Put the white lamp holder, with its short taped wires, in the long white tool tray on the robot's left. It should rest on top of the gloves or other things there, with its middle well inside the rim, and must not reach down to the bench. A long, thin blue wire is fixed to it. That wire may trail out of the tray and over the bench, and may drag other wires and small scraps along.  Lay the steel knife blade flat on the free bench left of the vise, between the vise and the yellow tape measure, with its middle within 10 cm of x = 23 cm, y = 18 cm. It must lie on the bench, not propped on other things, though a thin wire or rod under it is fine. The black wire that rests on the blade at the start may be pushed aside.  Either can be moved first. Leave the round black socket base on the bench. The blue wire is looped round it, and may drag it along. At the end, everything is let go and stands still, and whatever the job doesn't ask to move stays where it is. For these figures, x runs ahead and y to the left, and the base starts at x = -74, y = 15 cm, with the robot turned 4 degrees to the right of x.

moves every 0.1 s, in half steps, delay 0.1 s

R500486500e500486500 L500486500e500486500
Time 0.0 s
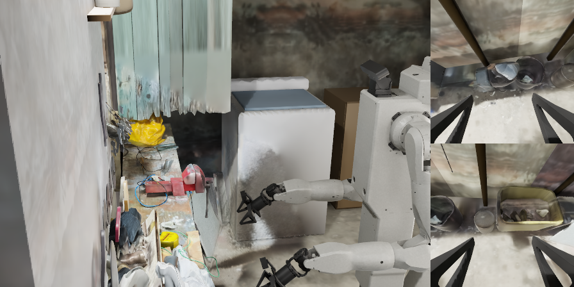C520 R529792777423564503491485598089e680756779 L541791627423563487494513599089e690757648 E500531

R498474498e498472500 L500470498e500472498
R498462498e498460500 L500458498e502460498
R498458498e498456500 L500454498e500456500
R498456498e498456500 L500454498e500456500
R498456498e498456500 L500454500e500456500
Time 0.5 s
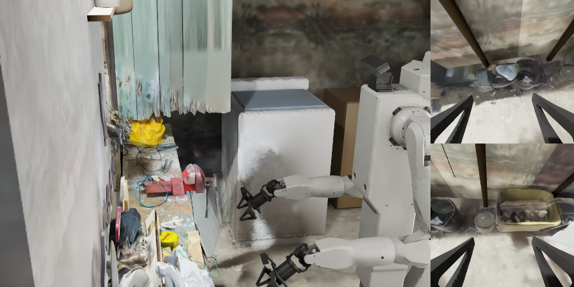C520 R529786777423564503491485598089e680751779 L541785627424563487494513599089e690751648 E500531

R498456498e500456498 L500456500e500456500
R498456498e500456498 L500456500e500456500
R500456500e500456500 L500456500e500456500
R500456500e500454500 L500454500e500454500
R500456498e500454500 L500454500e500454500
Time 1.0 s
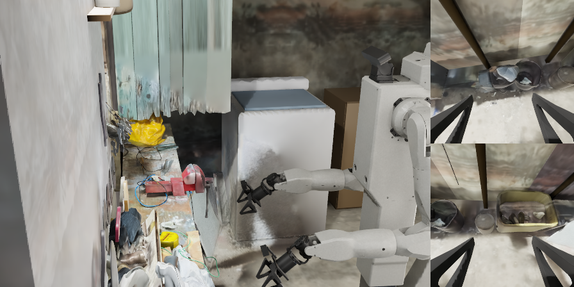C520 R529777777423564503491485598089e680742779 L541777627424563487494513599089e690743648 E500531

R498456498e498456500 L500454500e500454500
R498456498e498456500 L500456500e500456500
R498456498e498456500 L500456500e500456500
R498456500e500456500 L500456500e500456500
R500456500e500456500 L500454500e500456500
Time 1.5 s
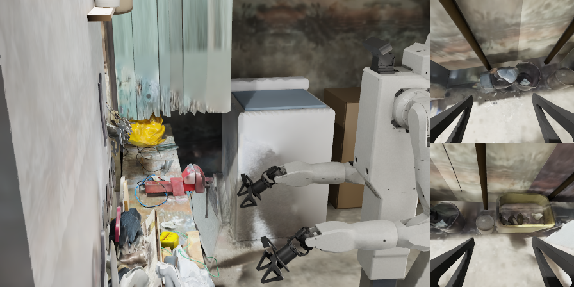C520 R529768777423564503491485598089e680734779 L541768627424563487494513599089e690734648 E500531

R500456498e500456498 L500454500e500456500
R500456498e500456498 L500456500e500456500
R498456500e500456500 L500456500e500454500
R498456500e500454500 L500456500e500454500
R500454500e500454500 L500454500e500454500
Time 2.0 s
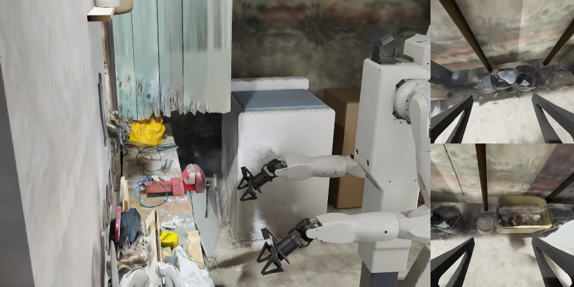C520 R529760777423564503491485598089e680725779 L541759627424563487494513599089e690725648 E500531

R500456500e500456500 L500454500e500456500
R500456500e500456500 L500456500e500456500
R500456498e500456500 L500456500e500456500
R500456498e500456500 L500456500e500456500
R498456500e498456500 L500454500e500456500
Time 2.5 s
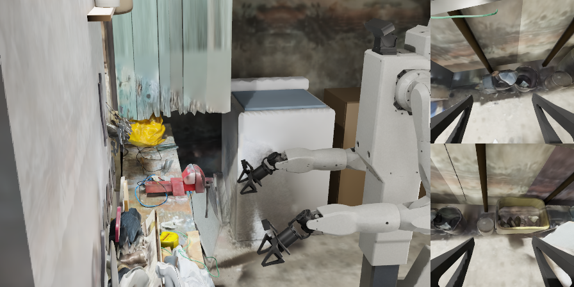C520 R529750777423564503491485598089e680715779 L541750627424563487494513599089e690715648 E500531

R498456500e498456500 L500456500e500456500
R498454500e498456500 L500456500e500454500
R500456500e500454500 L500456500e500454500
R500456498e500454500 L500456498e500454500
R500454500e500456500 L500454498e500456500
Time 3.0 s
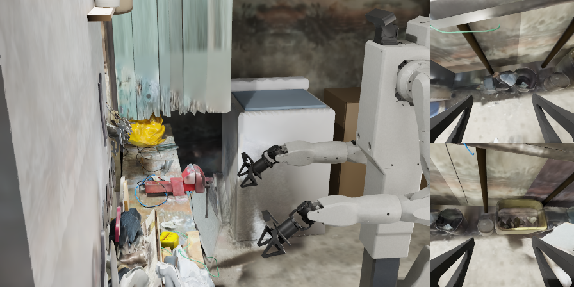C520 R529742777423564503491485598089e680707779 L541742627424563487494513599089e690707648 E500531

R500456500e500456500 L500454500e500456500
R500456500e500456498 L500456502e500456500
R498456500e500456498 L500456500e500456500
R498466498e500466500 L500464500e500466500
R500480500e500480500 L500480500e500480500
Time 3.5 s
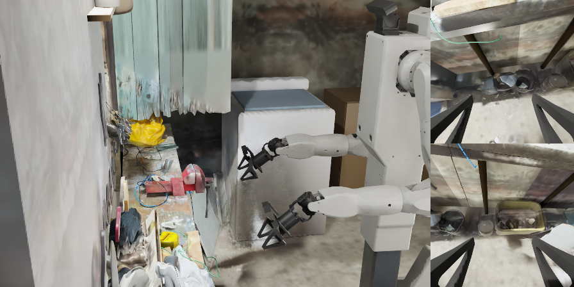C520 R529733777423564503491485598089e680699779 L541732627423563487494513599089e690699648 E500531

R500492500e500490500 L500492500e500490500
Re500492500 Le500492500
Re500494500 Le500494500
Re500494500 Le500494500
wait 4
R500488494502492498500 L502488496496508498500
R499478490504486496500 L503478492492516497500
R497460486511476493500 L504460480486526497500
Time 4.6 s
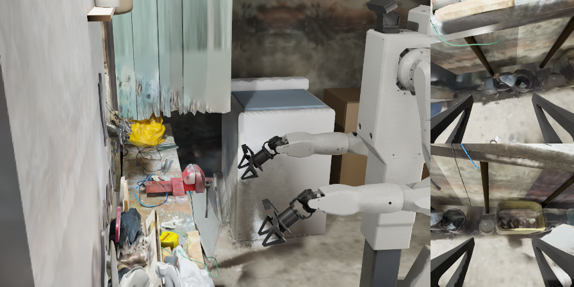C520 R530732774424565499485485598089e678697783 L541730628424564490499514599089e690697642 E500531

R493446487515470491500 L504448472480534496500
R489430485519460491500 L507438462474544494500
R487422487521454490500 L507428462471554492500e494432319
R489420483523448488500e422438644 L509420463467564489500e486410300
R492414479523442486500e406422651 L509408461463574489500e475386283
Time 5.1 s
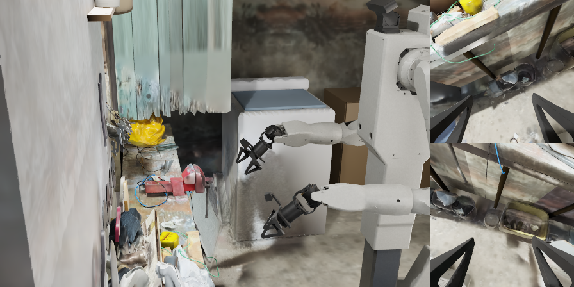C520 R530722768433572485458479589089e671692801 L542722624425566502524525594089e691691622 E500531

R490406475525438484500e389402656 L510398455459582489500e466360273
R490400477530434482500e371382654 L514390449455590486500e458338268
R492394475532428480500e358364649 L516388449453594484500e452324277
R491412489525446486500e387388613 L518400451455584484500e455338308
R491406493527444486500e379378603 L520394445451590484500e451326315
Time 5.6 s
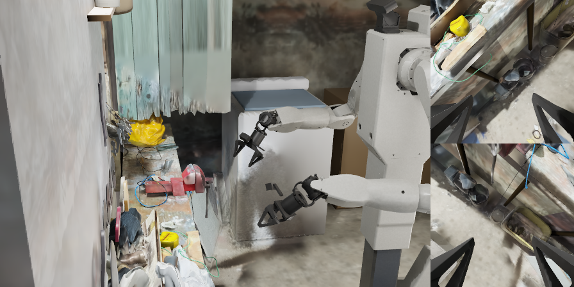C520 R530710760448581471428477565089e655679822 L542711621430569516552535578089e688678598 E500531

R489402491529440484500e375372586 L525386440447596482500e444314323
R487396483530436482500e368368568 L525380434445602482500e437306334
R488396479527436484500e372376550 L526372428443606481500e434306352
R490396479528436482500e377382536 L529366420441608481500e432314372
R489406485525442484500e392396525 L527370416443600481500e436334397
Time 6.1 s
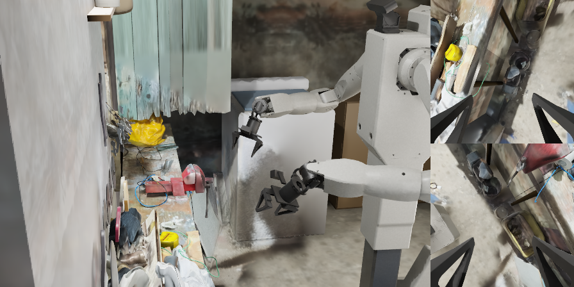C520 R531697753467588467408478534089e636663834 L544696619446578532583544535089e679657576 E500531

R488414495523450488500e406408517 L523376416447588486500e444360419
R488428501519464491500e429430512 L516396423455568488500e456392444
R487446507514476497500e453452506 L511418439466550493500e469424463
R485464509508490501500e476472504 L501448462480526496500e482456480
R489484507 L495476484494506502500
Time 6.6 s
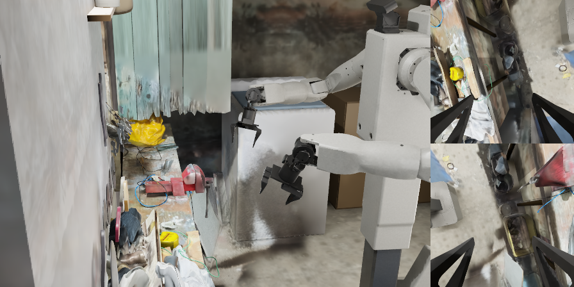C520 R530687752479593470402482512089e625653836 L547679608465589530591540486089e672640566 E500531

R498500504
L506508504
hold
hold
hold
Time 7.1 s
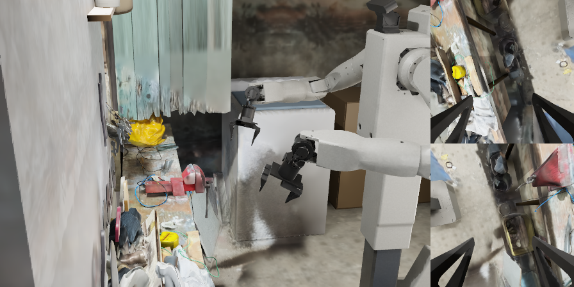C520 R529686752479593470402481511089e623652836 L547678607465589529590540485089e671638565 E500531

B505499499
B510498499
B514497500
B517496500
B519496500
B519495500
B519495500
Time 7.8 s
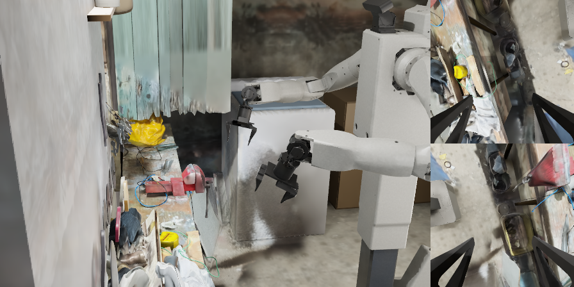C520 R524686752478593470402481511089e619652836 L542678607465589529590540485089e666638565 E500531

B519495500
B519495500
B519495500
B519495500
B519495500
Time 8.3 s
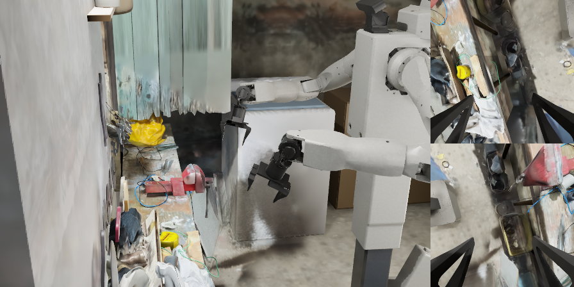C520 R518686753478593470402481511089e613652836 L536678608465589529590540485089e660638566 E500531

B519495500
B519495500
B519495500
B519495500
B519495500
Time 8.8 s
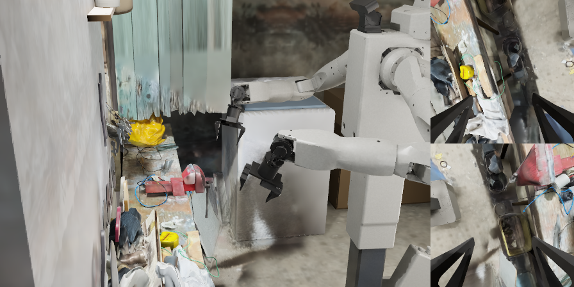C520 R512686754478593470402481511089e607652837 L530678608465589529590540485089e654638566 E500531

B519495500
B519495500
B519495500
B519495500
B519495500
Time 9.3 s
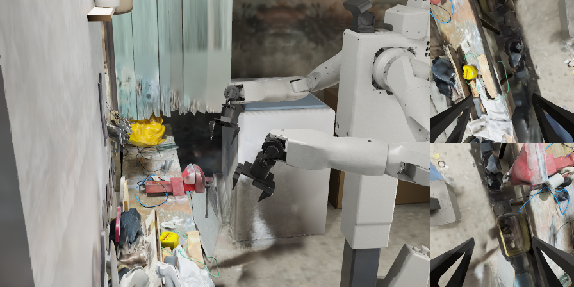C520 R506686754478593470402481511089e601652838 L525679609465589529590540485089e649638567 E500531

B519495500
B519495500
B519495500
B519495500
B519495500
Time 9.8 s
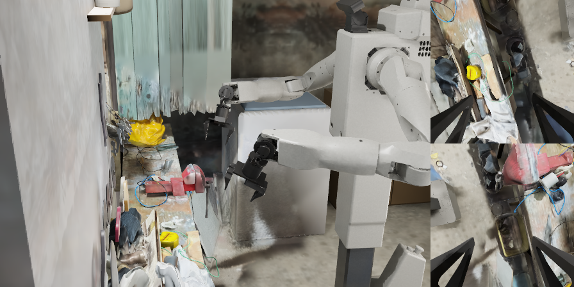C520 R500686755478593470402481511089e595652838 L519679609465589529590540485089e643638567 E500531

B519495500
B519495500
B519495500
B519495500
B519495500
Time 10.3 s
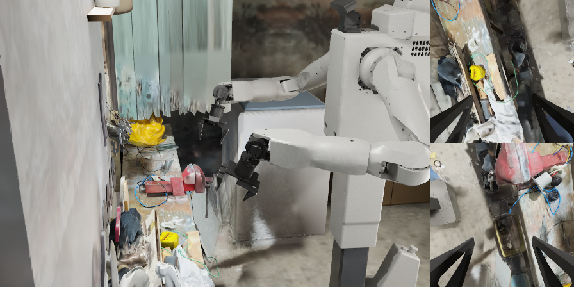C520 R494686756478593470402481511089e588652839 L512679610465589529590540485089e636638568 E500531

B519495500
B519495500
B519495500
B519495500
B519495500
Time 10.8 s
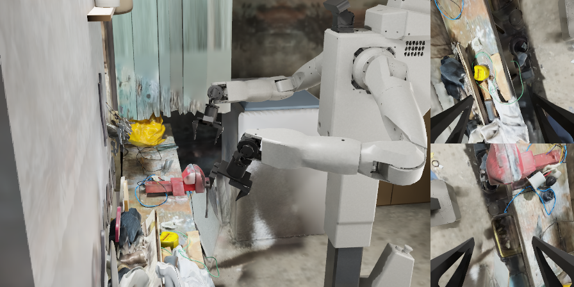C520 R488686756478593470402481511089e583652840 L506679611465589529590540485089e630638569 E500531

B519495500
B519495500
B519495500
B519495500
B519495500
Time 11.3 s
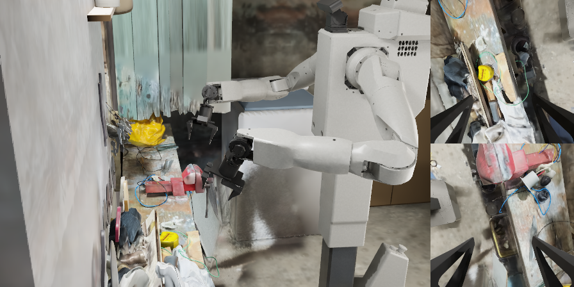C520 R482686757478593470402481511089e576652840 L500679611465589529590540485089e624638569 E500531

B519495500
B519495500
B519495500
B519495500
B519495500
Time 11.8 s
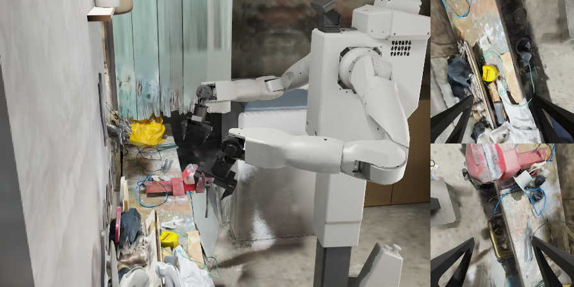C520 R476686757478593470402481511089e571652841 L494679612465589529590540485089e618638570 E500531

B519495500
B519495500
B519495500
B519495500
B519495500
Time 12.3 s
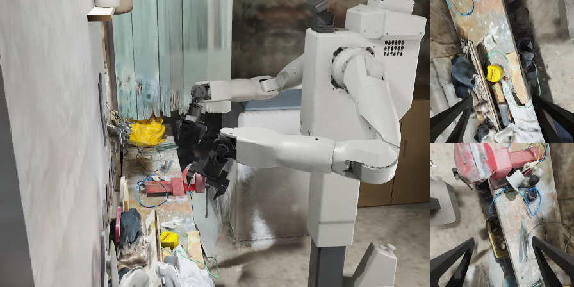C520 R469686758478593470402481511089e564652842 L488679613465589529590540485089e612638571 E500531

B519495500
B519495500
B519495500
B519495500
B519495500
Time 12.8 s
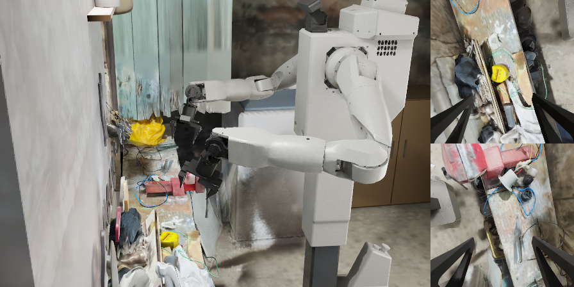C520 R464686759478593470402481511089e559652842 L482679613465589529590540485089e606638571 E500531

B519495500
B519495500
B519495500
B519495500
B519495500
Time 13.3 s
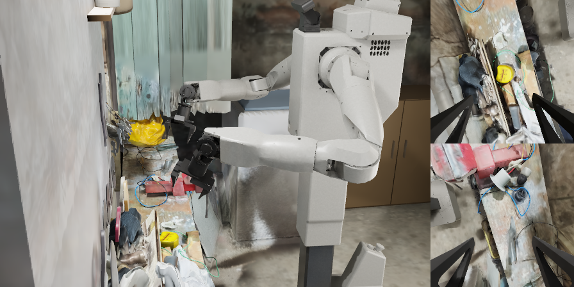C520 R458686759478593470402481511089e553652843 L476679614465589529590540485089e600638572 E500531

B519495500
B519495500
B519495500
B519495500
B514496500
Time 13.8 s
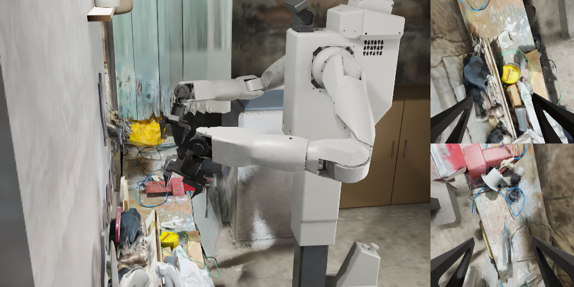C520 R452686760478593470402481511089e547652843 L470679614465589529590540485089e594638572 E500531

B509497500
B504497500
hold
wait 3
R495514510506502495493
R490532519511504491493
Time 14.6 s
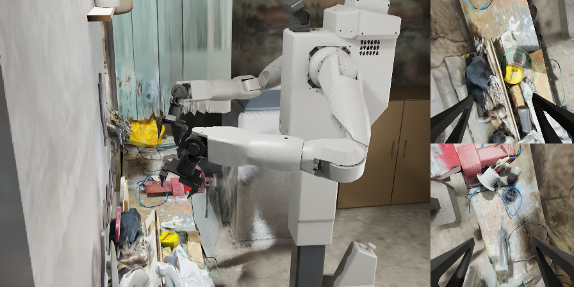C520 R450687761479593471402482511087e543652843 L468679615465589529590540485089e592638573 E500531

R477552532519510484483
R471562542526514480487
R463582541528516476478
R461596541528516476485
R470594524519510485491
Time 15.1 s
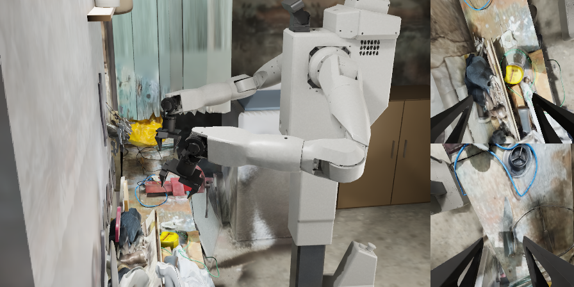C520 R445706772495600493402497518057e537650839 L468679615465589529590540485089e592638573 E500531

R484582501506504494500
R495560490
R503554490
R505530492e508522481
R503508492e505514486
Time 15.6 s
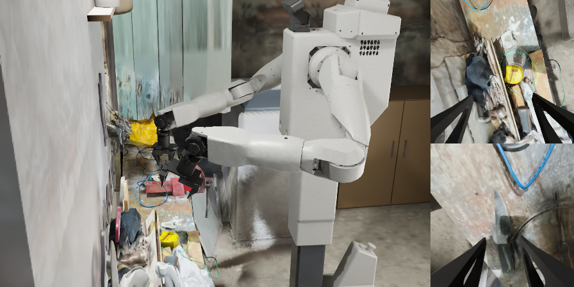C520 R442723775500600500403500522052e534655831 L468679615465589529590540485089e592638573 E500531

R503502492
R503502492
R501500492
R501498492
R500498494
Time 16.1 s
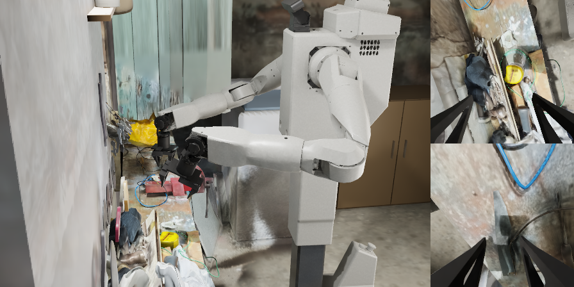C520 R442723775500600500403500522052e534656830 L468679615465589529590540485089e592638573 E500531

hold
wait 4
R500504498
R502508494
R503508492
R501510492
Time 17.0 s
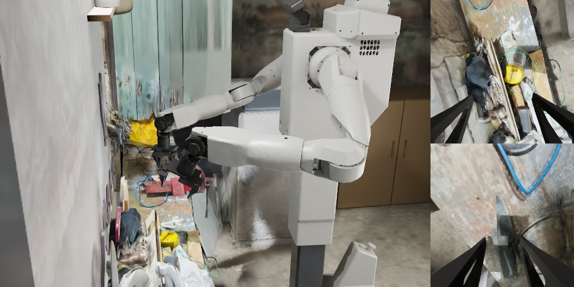C520 R443724773500600499402500522052e534657829 L468679615465589529590540485089e592638573 E500531

R500510494500500498500
R500510496
R500508498
R498506500e505512488
R498510502e507514489
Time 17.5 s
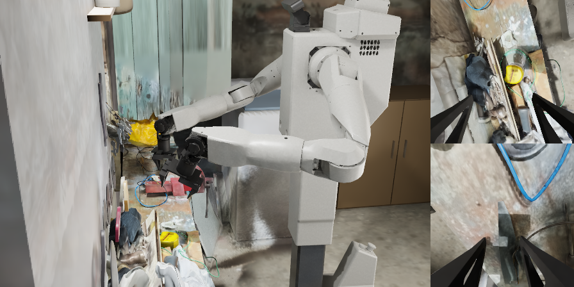C520 R442726772501600499402501521052e534658827 L468679615465589529590540485089e592638573 E500531

R504516498
R504514498
R500510500
R498508502
R500510502
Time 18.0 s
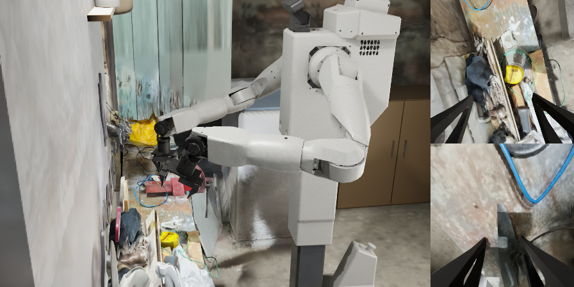C520 R442729772501600499402501521052e535660825 L468679615465589529590540485089e592638573 E500531

R500510500
R500500500
hold
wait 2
R500502502500500500460
R500502502500500500460
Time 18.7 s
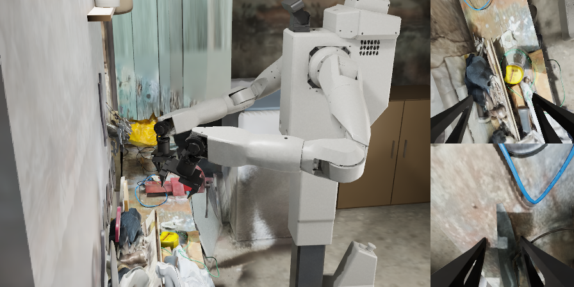C520 R442729772501600499402501521045e535660825 L468679615465589529590540485089e592638573 E500531

R500500502500500500463
R498500502500500500473
R498500502500500500473
R498500504500500500473
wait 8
R500480500500496504490
R500460500500492506490
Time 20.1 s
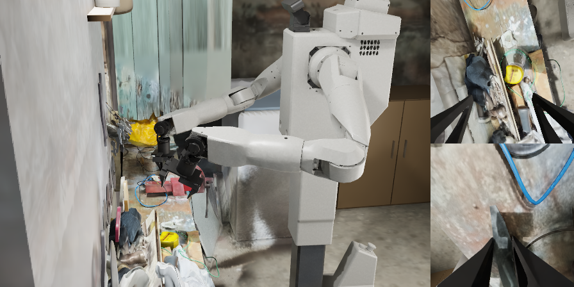C520 R443729771501600499402501521028e535660826 L468679615465589529590540485089e592638573 E500531

R504424494499486508490
R504398498499486508490
R499366486499476514490
R498348472499466518490
R508376430501452514490
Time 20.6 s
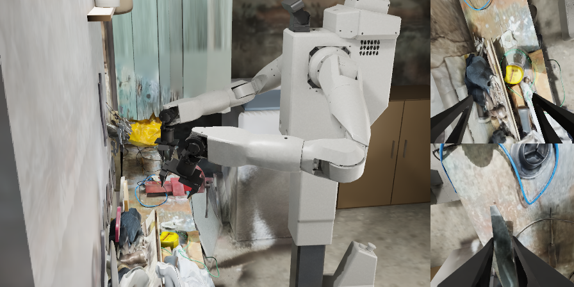C520 R446710767495600497400495505028e535655832 L468679615465589529590540485089e591638573 E500531

R512414399503442512490
R516450371503438508490
R521466355502438506490
R518470351502438506490
R513468355502438506490e437476429
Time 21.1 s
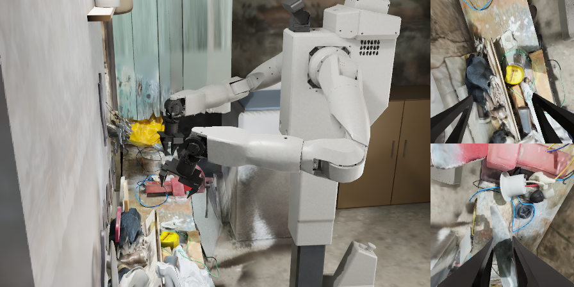C520 R451697738489599495414488451028e525650824 L467679615466589529590540485089e591638573 E500531

R510472352504438504490e432468418
R506472350504440502490
R502478346504442502490
R510488342506442498490
R512502342508440497490e448470368
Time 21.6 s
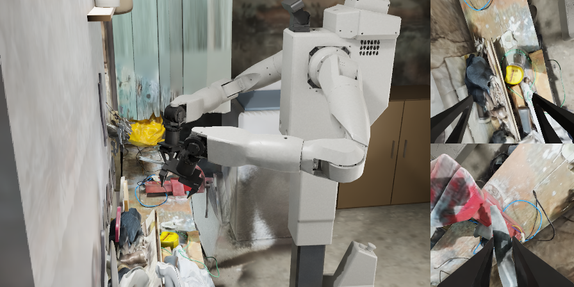C520 R455696703491599493450489414028e513646802 L467679615466589529590540485089e591638573 E500531

R510508342510438497490e453464358
R505540360508444497490e469478363
R504576378508450495490e489498365
R506604422509464493490e506514396
R507616460507478492490e518528425
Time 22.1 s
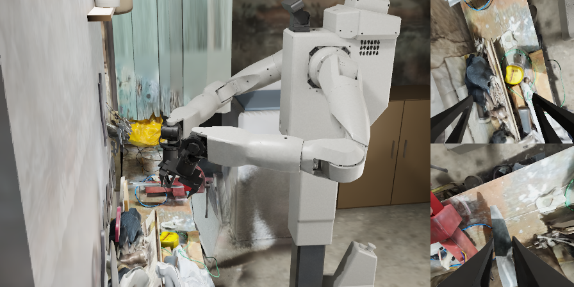C520 R456707678496600496484496401028e507644779 L467679615466589529590540485089e591638573 E500531

R505590486504490494490
R498564506504496496490
R492534503504498498490
R492520499
R498510496502496500490
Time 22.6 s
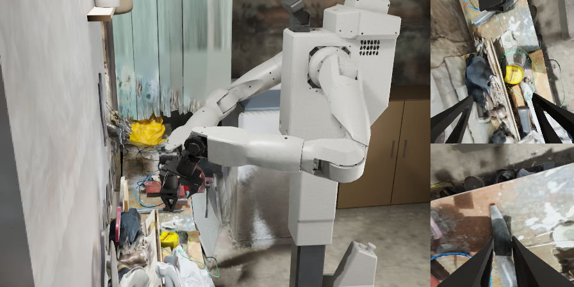C520 R457728676500600500492500400028e510650768 L468679615465589529590540485089e592638573 E500531

R502506494
hold
hold
R500498500500500500516
R500498500500500500516
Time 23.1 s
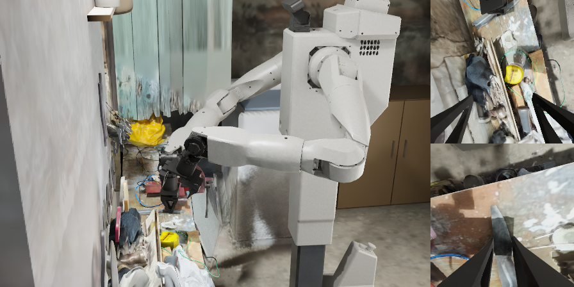C520 R457729675500600500494500400028e511650766 L468679615465589529590540485089e592638573 E500531

R500498500500500500515
R498496502
R498496502
R498496500
R498496500
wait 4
R502480502500504500500
R502460502498506502500
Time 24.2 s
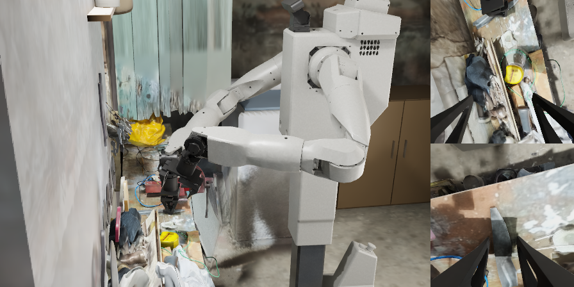C520 R458729675500600501494501400042e510650768 L468679615465589529590540485089e591638573 E500531

R502428502494510506500
R497406510491514507500
R496380524491520509500 L494500520496502498500
R500366530489522509500 L491504539494506496500
R509376559489524511500 L480504577490510495494
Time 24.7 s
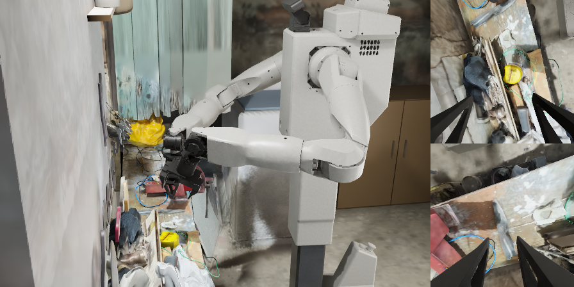C520 R460708675494600495483494402042e508646777 L468680616468591527591538483089e589639574 E500531

R513396587489526513500 L472498598488512495494
R520436628491528511500 L463496629484516495491
R526464651491530509500e533482663 L456494647482518495495
R530482667491532507500e548482673 L453494659480520494492
R537484680491532509500e565480684 L450494666481520492495e366524591
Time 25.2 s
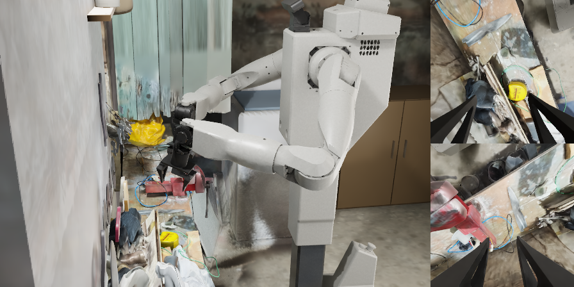C520 R463689694484598488467484407042e509642801 L463684640478596517591526468076e572649586 E500531

R542482692491534509500e583478691 L450496672479522490491e359508599
R545482704489536511500e602476699 L448496674475522490494e352496610
R543482706489538511500e613472694 L443494682473524490492e345484624
R539484680491532509500e603472665 L455488639480518494495e382474589
R542486678491532509500e611468660 L456490649480518494500e381466603
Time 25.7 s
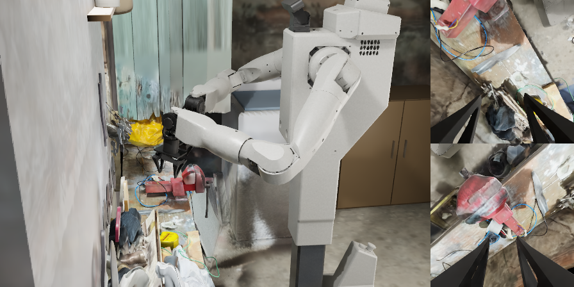C520 R469687722477596486452476416042e521639829 L455688675489599503586511450061e546651605 E500531

R536488649493528507500e598470632 L468486596486512497500e419464564
R536488649493528507500e604466627 L463488605484512497495e413460583
R530490625496522506500e588468601 L475488564488506497495
R530492623496522506500e593464596 L468494596486510495500e427460582
R526494598498518504500e576468574 L482496571492508495500e445458554
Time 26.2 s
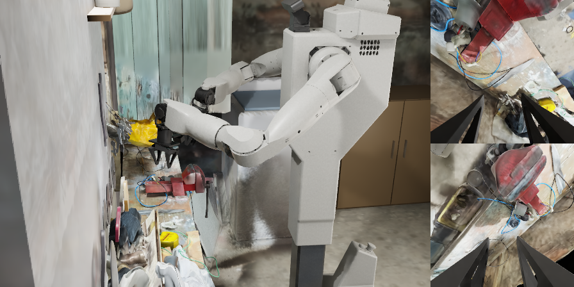C520 R473684747469594485441469426042e538634851 L449688695493599491581501442056e527644622 E500531

R526496598498516504500e577462570 L476506596489510487500e432456593
R520498578498514502500 L477494566495506492500
R521496584496516502500 L470510596489510485500e441462612
R518496572496514502500 L484510575493508489500e454458579
R522494580498514504500 L488532603492510475500e452466625
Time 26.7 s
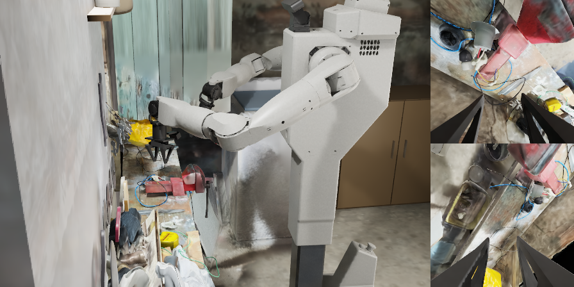C520 R477682763464592486434464434042e552627864 L445692710502599485578489438056e517638638 E500531

R523494590498516504500 L476544618493510465500
R520494580498514502500 L484570601493506465500e474494674
R517498566500512500500 L501596590495506467500e489504666
R509498533500506500500 L513596567496506478500e496508620
R507500509 L515584539497504488500e502508574
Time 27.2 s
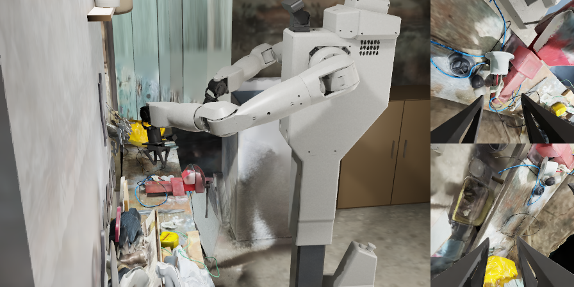C520 R481681780460591488429461441042e566617873 L443703725518596481571474435056e511635660 E500531

L511542517
L502504498
L492490493
L492492495
L496496498
